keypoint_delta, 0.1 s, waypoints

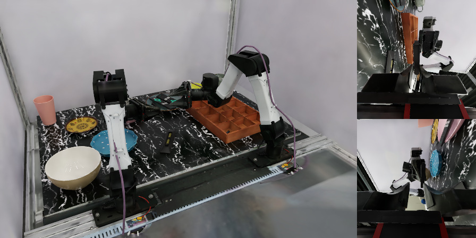R -29 550 1108, -100 0 -9, 0 100 0, 39. L -101 573 1049, 73 17 67, 15 -98 9, 16. Camera 705, 0 51 86, 100 0 0

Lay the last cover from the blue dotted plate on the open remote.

R500501500500494500500503500 L515492504500487495509458501
